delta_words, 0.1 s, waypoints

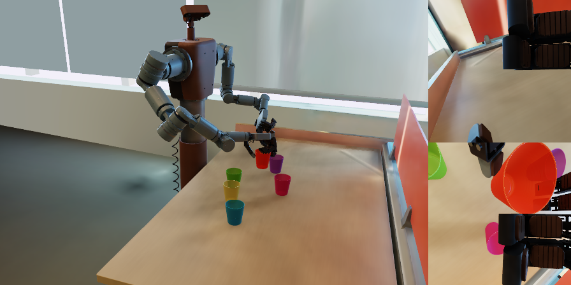R 230 693 1717, 2 99 -15, -100 0 -8, 65, tips -68 -65 113, -91 -145 119, -65 -153 116, -14 -82 62, 6 -92 53. L 360 755 2215, 89 46 -3, -9 11 -99, 146, tips -81 47 121, -118 210 87, -92 222 82, -12 83 61, 8 92 53. Base. Head -31 54. Camera 842, 0 34 94, 100 0 0

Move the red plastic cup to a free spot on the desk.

R down 19 tipleft 1 close 28t499500500i499498500m500500500r500500500l500500500 L right 0 tipaway 0 open 1t501500500i500500500m500500500 B500500501 E500499
